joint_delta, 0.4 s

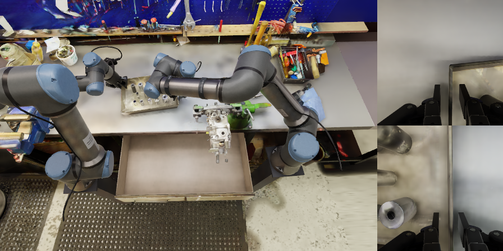R joints -26 -139 -61 126 -88 -119, 413 19 28, 15 23 -96, 6 -97 -22, 25. L joints -89 -107 -124 -28 78 -6, 521 336 29, 19 -21 -96, 5 -97 22, 24. Camera -278 -10 1069, 44 -2 -90, -7 -100 -1

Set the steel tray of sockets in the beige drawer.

R500500501500500501476 L500500499501500501476
